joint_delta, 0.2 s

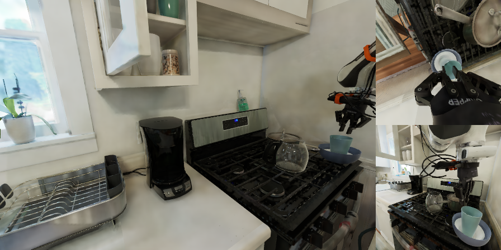R joints -26 -13 -28 -139 0 134 57, 300 -387 219, 14 -4 -99, 93 -35 15, 29. Camera 50 669 453, 85 -48 -22, -50 -87 -4

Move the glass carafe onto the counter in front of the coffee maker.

R512456585478463457652506
